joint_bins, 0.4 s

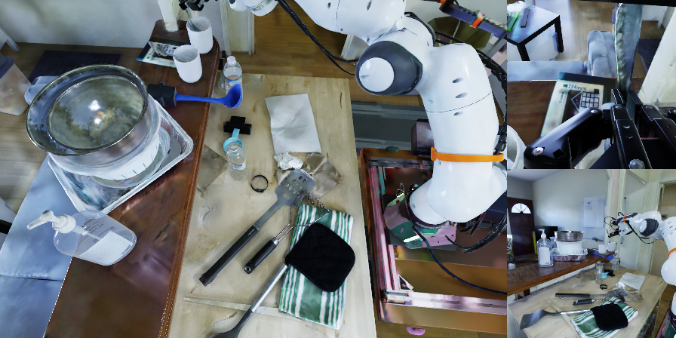R joints -47 49 15 -56 44 148 111, 776 -528 321, 87 -5 -50, -5 -100 2, 11. Camera 475 308 862, 4 -45 -89, -100 -9 0

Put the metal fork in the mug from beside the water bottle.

126 129 131 122 132 133 121 1
